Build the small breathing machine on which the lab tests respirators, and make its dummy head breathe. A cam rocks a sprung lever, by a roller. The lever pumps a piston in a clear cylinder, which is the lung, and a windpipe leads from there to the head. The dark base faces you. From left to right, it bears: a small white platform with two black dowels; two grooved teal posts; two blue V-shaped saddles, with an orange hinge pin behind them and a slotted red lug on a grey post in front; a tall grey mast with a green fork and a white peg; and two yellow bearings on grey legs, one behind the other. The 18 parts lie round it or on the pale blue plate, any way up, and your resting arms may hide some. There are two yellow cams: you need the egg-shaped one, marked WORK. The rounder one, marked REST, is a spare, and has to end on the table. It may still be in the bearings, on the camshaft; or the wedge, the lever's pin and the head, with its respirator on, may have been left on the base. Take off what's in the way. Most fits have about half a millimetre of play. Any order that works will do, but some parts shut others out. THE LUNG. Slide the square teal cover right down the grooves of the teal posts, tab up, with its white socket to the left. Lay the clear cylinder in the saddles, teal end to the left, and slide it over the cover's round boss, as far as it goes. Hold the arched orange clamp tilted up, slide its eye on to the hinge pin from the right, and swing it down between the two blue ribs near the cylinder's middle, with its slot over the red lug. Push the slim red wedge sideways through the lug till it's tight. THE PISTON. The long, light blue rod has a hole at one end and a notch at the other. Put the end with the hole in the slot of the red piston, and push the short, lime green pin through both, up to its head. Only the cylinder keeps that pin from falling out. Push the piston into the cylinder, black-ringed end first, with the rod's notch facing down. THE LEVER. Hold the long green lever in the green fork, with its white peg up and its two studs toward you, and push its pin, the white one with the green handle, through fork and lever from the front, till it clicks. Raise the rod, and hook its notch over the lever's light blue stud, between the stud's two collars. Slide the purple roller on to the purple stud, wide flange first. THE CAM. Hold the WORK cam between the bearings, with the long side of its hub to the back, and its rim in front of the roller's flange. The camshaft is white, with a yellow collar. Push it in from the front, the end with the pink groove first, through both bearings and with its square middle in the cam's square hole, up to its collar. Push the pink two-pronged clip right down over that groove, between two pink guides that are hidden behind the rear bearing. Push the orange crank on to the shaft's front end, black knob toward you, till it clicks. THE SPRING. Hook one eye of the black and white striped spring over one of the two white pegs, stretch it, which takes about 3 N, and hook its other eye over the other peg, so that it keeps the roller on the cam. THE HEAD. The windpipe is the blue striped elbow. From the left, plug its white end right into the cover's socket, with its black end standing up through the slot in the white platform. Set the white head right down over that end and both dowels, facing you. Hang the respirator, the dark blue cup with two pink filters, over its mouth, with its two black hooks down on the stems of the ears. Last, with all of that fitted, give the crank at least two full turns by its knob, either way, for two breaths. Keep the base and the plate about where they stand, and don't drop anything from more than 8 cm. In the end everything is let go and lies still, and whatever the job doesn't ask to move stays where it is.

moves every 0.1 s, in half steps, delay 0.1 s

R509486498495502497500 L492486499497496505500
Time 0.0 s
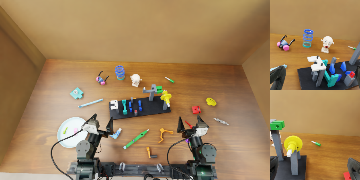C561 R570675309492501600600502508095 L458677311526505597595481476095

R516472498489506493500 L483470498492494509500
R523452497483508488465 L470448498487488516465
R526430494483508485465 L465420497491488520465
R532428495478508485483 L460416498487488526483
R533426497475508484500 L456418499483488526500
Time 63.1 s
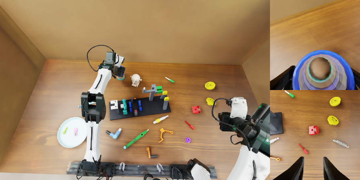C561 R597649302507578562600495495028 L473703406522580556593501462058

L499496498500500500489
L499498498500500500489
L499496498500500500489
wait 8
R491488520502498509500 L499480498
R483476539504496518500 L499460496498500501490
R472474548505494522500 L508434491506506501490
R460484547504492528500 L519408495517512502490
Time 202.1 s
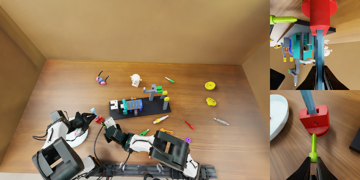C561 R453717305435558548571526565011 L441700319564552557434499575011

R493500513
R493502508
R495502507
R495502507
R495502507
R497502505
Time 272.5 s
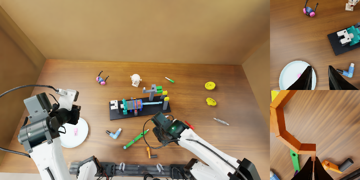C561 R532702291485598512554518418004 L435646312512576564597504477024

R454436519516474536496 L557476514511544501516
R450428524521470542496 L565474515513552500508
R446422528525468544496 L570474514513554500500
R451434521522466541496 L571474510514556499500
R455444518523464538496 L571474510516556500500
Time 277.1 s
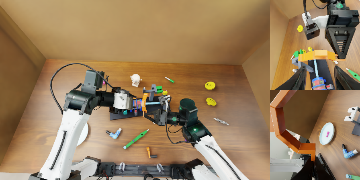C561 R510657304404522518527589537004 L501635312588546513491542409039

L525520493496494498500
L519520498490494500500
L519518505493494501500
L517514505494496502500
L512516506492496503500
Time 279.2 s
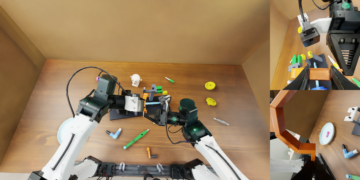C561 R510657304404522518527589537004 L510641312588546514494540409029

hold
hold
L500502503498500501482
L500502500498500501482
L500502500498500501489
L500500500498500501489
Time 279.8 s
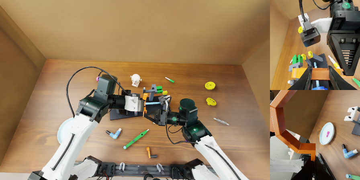C561 R510657304404522518527589537004 L510641313588546515494541409022

L500500500498500501489
hold
hold
hold
hold
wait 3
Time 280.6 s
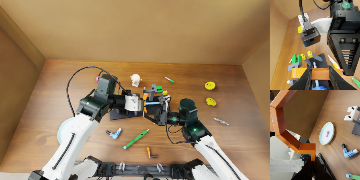C561 R510657304404522518527589536004 L510641313588546514494540408022

hold
R498498501503500500514
R498498501502500499513
R500498500502500499509
L501494502
L503494500
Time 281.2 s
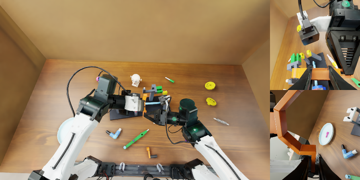C561 R511657304404522519528589537016 L510641313587547514494539408022

L503494500
R515474496505498503500 L503494500
R530448496511498504500 L502496499
R555446492515498503500 L502496499
R570454485517498502500
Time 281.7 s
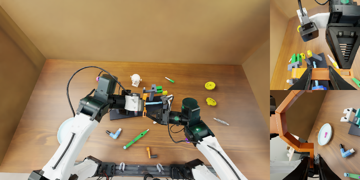C561 R516654305405524522530589535016 L510641313587547514494539408022

R549472484514494502500
R548482493522500495500
R557490501524510489500
R554492503524512489500
R554484503528514483500 L493522511490496503490
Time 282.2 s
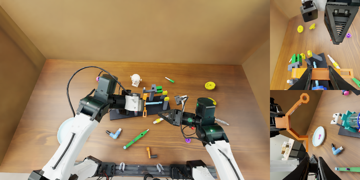C561 R528654305409528530537586535016 L510641313587547514494539408022

R562486504525520477500 L489546522478492507490
R571486505527524473500 L484570525467488510490
R572486507528526468500 L482584522460486514490
R569488507525526464500 L471590518457482516490
R569488507524526463500 L462602517454478519490
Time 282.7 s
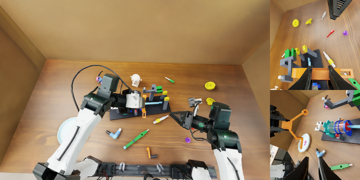C561 R542653305420537547555576535016 L510648315585552511495527404022

R569490507519526462500 L456606528455472518490
R569492507516526462500 L450606537458468518490
R549494507512518470500 L460582530467474513490
R545498508507514474500 L462562545476476511490
R546502510503514475500 L464548561483476508490
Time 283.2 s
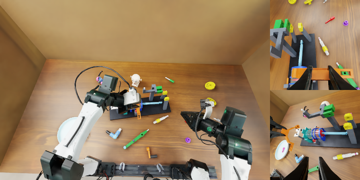C561 R554652306438547563575559530016 L504662321579561510508506401022

R551500510500516474500 L461542579486474508490
R553498509502516473500 L466538586489478509490
R554500511499516473500 L472540586489482506490
R556500509499516473500 L473548585489484506490
R560498508498516471500 L482558578484488505490
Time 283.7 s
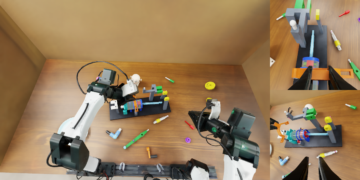C561 R564651306454556569587545521016 L500670335575565514519499402022

R565498507496516470500 L494562573482494504490
R559496507495516471500 L500560564483498501490
R563496506494516469500 L516564543478504502490
R572496504492516468500 L531564526476508499490
R565496505493514472500 L534554514480510498490
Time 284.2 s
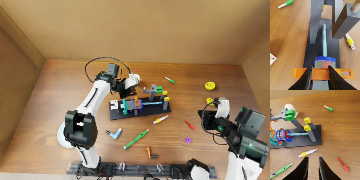C561 R575650307474565572595528510016 L501682349573568508521489403022

R570496501491514469500 L538550500479512496490
R579492496488516466500 L539544492478512495490
R580496485484516464500 L534538491478510495490
R571506477483512465500 L528534488478508495490
R548508480486508476500 L518522488485506494490
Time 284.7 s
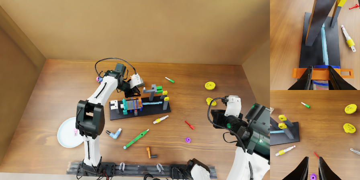C561 R590650306497574567600507497016 L508691350573568494516475404022

R539500482489506480500 L515520490488504494490
R534488481492506483500 L511522488488504497490
R529488485494504487500 L511520488488502497490
R518494494497502490500 L498518488489502499490
R509500498 L488514489492500499490
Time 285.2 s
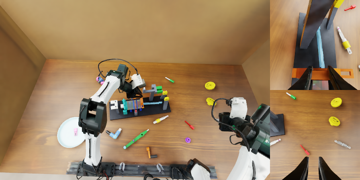C561 R596649302507578563600495494016 L511692349574567491514472405022

R504500499 L483512491493500498490
L478510489493498498490
L476510486493498498490
L473510486492498499490
L472506484494500499490
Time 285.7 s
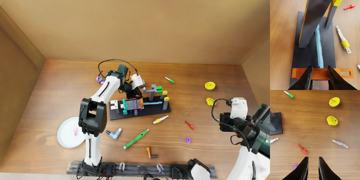C561 R597649302508578562600494494016 L510693348574567490514470405022

L475502484
L478502485
L479502486
L480498491
L480498491
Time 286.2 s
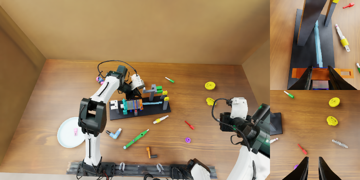C561 R597649302508578562600494494016 L509694347573567489513469406022

L480498491
L480498491
L484496492
L493494495
L499496496
L502498496
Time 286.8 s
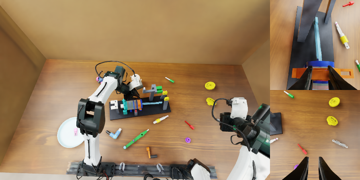C561 R597649302508578562600494494016 L507694347573567489514470406021

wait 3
L515504503
L529506510500502500490
L527508509
L527512512
L526518513
L513518510497500500490
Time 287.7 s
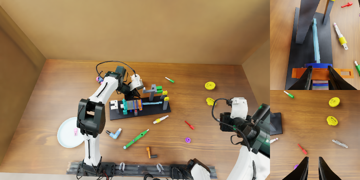C561 R597649302508578562600494494016 L508693346574567489513469406022

L504518505
L498518501493500501490
L494518499492498499490
L497518500494500499490
L494516499
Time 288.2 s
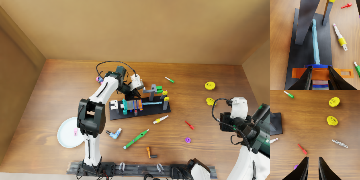C561 R597649302508578562600494494016 L508693346574566488513469406022

L492512496496500498490
L490510497
L490508497
L493506501
L496506501
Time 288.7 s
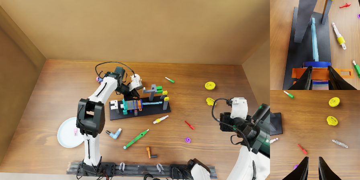C561 R597649302508578562600494494016 L507694345575565487513467406022

L498504501
L498504501
L498504501
L498504501
L498504501
L498504501
L500504500
L500504500
L500504500
L500504500
hold
L498504501500500503490
L497506500
L498506501
L498506501
L497506502
L497506502
L497506502
L498506501
L498506501
L498506501
L498504501
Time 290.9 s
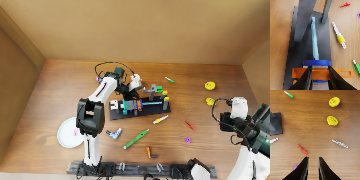C561 R597649302508578562600494494016 L506694345575565487513467406022

L498504501
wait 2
L496502498
L492500496
L489500496
L489500496
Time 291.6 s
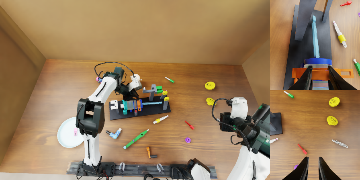C561 R597649302508578562600494494016 L505694345574566488513468406021

L488500494
L488500494
L487498493
L485498494
L485498494
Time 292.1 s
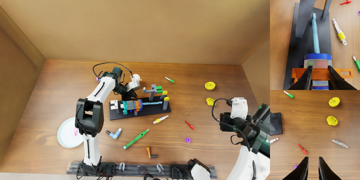C561 R597649302508578562600494494016 L503695345574566487513467406022

L485498494
L488498494
L488498494
L489500496
L490500497
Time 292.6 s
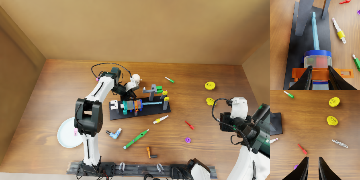C561 R597649302508578562600494494016 L502694345575565487512467406022

L490500497
L492500496
L493500498
L493500498
L495500497
L495500497
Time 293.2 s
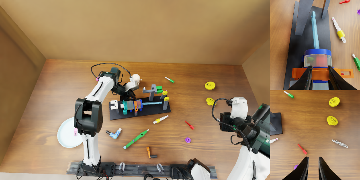C561 R597649302508578562600494494016 L501694345575565487512467406022

L495500497
L496500498
hold
hold
hold
hold
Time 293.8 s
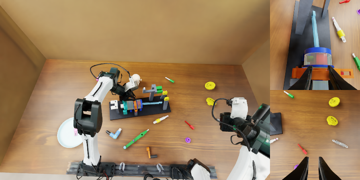C561 R597649302508578562600494494016 L500695345575565487513467406022

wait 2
L506500501
L510500500503500500490
L510500500
L507500499
L506500501
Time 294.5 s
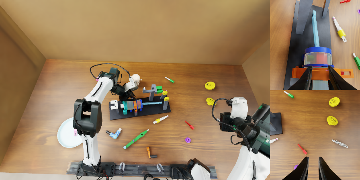C561 R597649302508578562600494494016 L500695345575565488513468406022

L506500501
L506500501
L506500501
L506500501
L504500499
L504500499
L504500499
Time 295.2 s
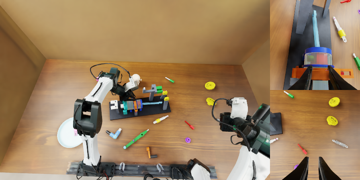C561 R597649302508578562600494494016 L500695345574566488514468406022

hold
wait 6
L503500498503502500490
L503502495504502502490
L505502493504502502490
L507502492504502502490
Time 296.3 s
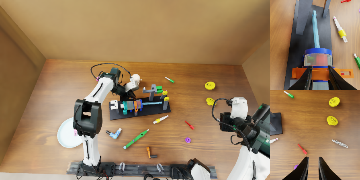C561 R597649302508578562600494494016 L501695344574567489513470406022

L507502492504502502490
L507502492506502501490
L504502492
L504502492504500499490
L504502492
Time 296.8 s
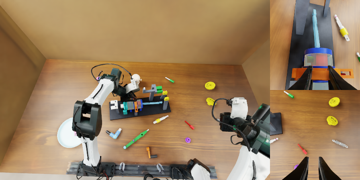C561 R597649302508578562600494494016 L502695344573568491513475404022

L504502492503500500490
L504502492
L504502492502500499490
L502502493502500499490
L504502492503502500490
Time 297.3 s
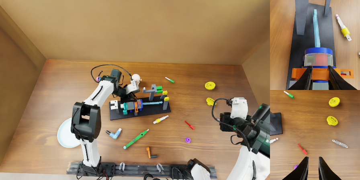C561 R597649302508578562600494494016 L502695343573569495514478403022

L504504492503502500490
L503504490506502501490
L503504490506504501490
L504506489507506502490
L504506489508506501490
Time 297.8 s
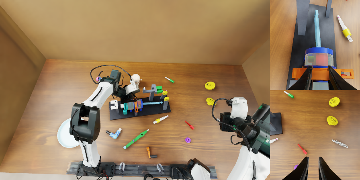C561 R597649302508578562600494494016 L502695343573568497515479403021

L503506488510506503490
L503506488510508503490
L504506486509508505490
L503508485511510504490
L503508485512510506490
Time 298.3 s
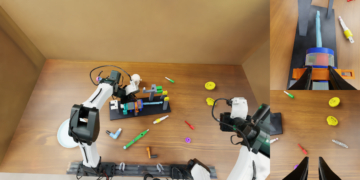C561 R597649302508578562600494494016 L502695344574568500517481403022

L503508485512510506490
L503508485512512506490
L505508483513512507490
L504508482513512507490
L505510481513512507490
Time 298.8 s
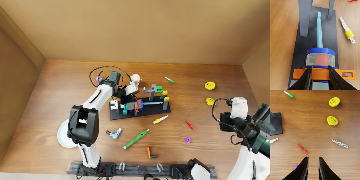C561 R597649302508578562600494494016 L502695344574567502518483403022

L505510481515512509490
L505510481515512509490
L504510479515514509490
L504510479513514510490
L504512479513514510490
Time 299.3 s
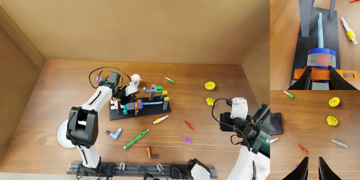C561 R597649302508578562600494494016 L502695344575566505519486403022

L505512478516514510490
L505512478516514510490
L504512476514514512490
L504514476514514512490
L504514476514514512490
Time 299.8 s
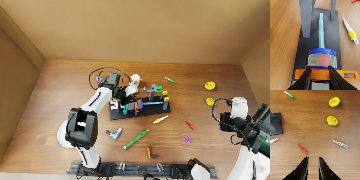C561 R597649302508578562600494494016 L502695344575566507520489403023

L504514476514514512490
L504514476516516513490
L504516473516516513490
L500516477514514512490
L497516480514512512490
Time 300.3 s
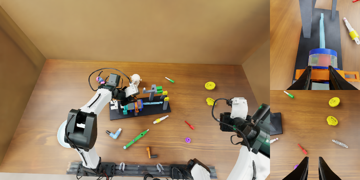C561 R597649302508578562600494494016 L502695343574566509520491402023

L495516481512512511490
L496516482512514511490
L496518482512514511490
L496516482512514511490
L496516482512514511490
L496518482512514511490
L496516482512514511490
L497518480510514513490
L496518482510514513490
L496516482512514511490
L498516484512514511490
L496516482512514511490
L496516482512514511490
L495520494509514511490
L495524504507514512490
L495524507506514511490
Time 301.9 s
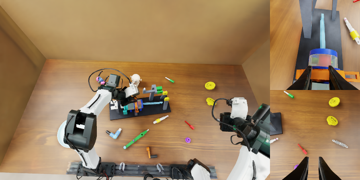C561 R597649302508578562600494494016 L502695343574566510520492402023

L495522504506514511490
L495520504507514509490
L495520504505512509490
L494520505503512508490
L494520505503512508490
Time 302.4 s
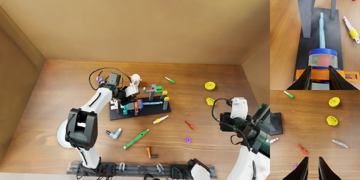C561 R597649302508578562600494494016 L502695344574567507518491402023

L494520505501510507490
L493520508499508506490
L492520509498506507490
L491518507497504505490
L491518507495502504490
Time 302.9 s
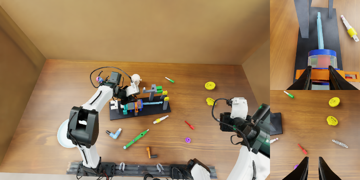C561 R597649302508578562600494494016 L503695344574568503513491401023

L491518507495500504490
L489518509494498505490
L489516509492498503490
L489516509491498505490
L491516507491496505490
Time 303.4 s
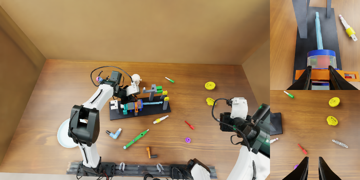C561 R597649302508578562600494494016 L503695344573568501511489401023

L492516509492496503490
L489516509490496503490
L489516509490496503490
L490516510491496502490
L489514509491496502490
